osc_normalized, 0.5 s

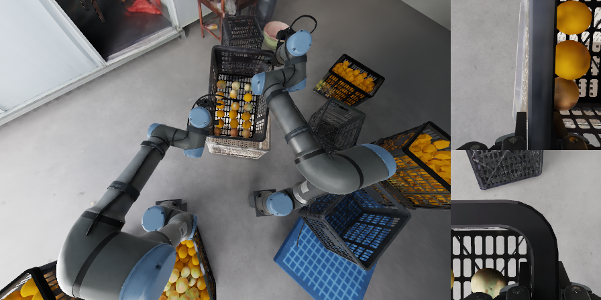R 742 -355 759, 62 -10 -78, -17 -99 -1, 18. L 482 27 609, 44 -6 -90, -16 -99 -1, 18. Camera 73 5 1326, 31 -8 -95, -10 -99 6

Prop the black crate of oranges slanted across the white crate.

[-0.142, -0.315, -0.568, -0.001, -0.196, -0.049, 1.00, 0.063, -0.274, -0.759, -0.001, -0.192, -0.059, 1.00]
